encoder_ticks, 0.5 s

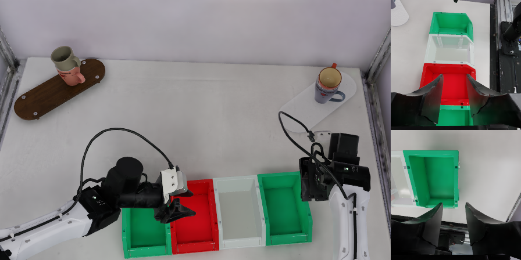R joints -9 75 64 -56 -9 -14, 273 -331 156, 43 9 -90, 14 -99 -4, 42. L joints -45 79 46 9 34 13, 223 -31 179, 16 -93 -33, -99 -17 1, 41. Camera -179 -64 1196, 51 2 -86, 5 -100 0
1949,2906,2782,1413,1947,1886,42,1540,2952,2573,2150,2434,2198,41

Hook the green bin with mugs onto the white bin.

done
